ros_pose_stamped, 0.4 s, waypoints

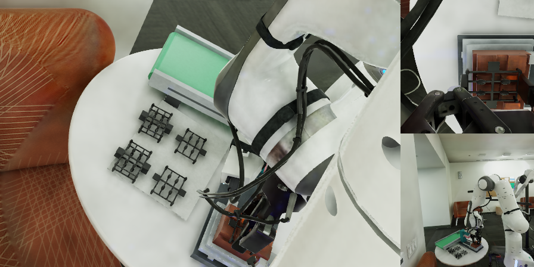R 289 -274 71, 0 2 -100, 78 -62 -1, 62. Camera 0 197 702, 52 -50 -69, -30 -86 40
pose: {position: {x: 0.2890, y: -0.2742, z: 0.0707}, orientation: {x: -0.900, y: -0.436, z: -0.003, w: 0.010}}
gripper: {position: 0.0623}

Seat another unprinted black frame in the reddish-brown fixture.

pose: {position: {x: 0.2928, y: -0.2861, z: 0.0694}, orientation: {x: -0.904, y: -0.428, z: 0.003, w: 0.001}}
gripper: {position: 0.0214}
